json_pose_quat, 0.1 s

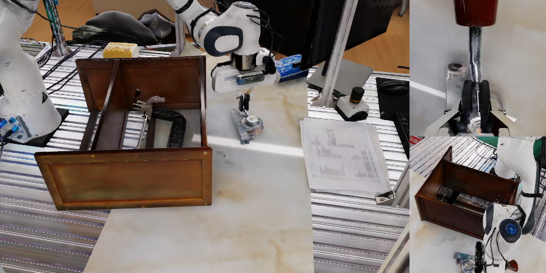R 634 177 40, 5 -9 -99, 89 46 1, 8. Camera 695 -801 782, -14 73 -67, 98 19 0
{"arm": {"position": [0.634, 0.177, 0.040], "rotation": [0.046, 0.517, 0.855, -0.023], "gripper": 0.008}}

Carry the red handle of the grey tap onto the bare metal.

{"arm": {"position": [0.650, 0.182, 0.027], "rotation": [0.040, 0.613, 0.788, -0.031], "gripper": 0.000}}
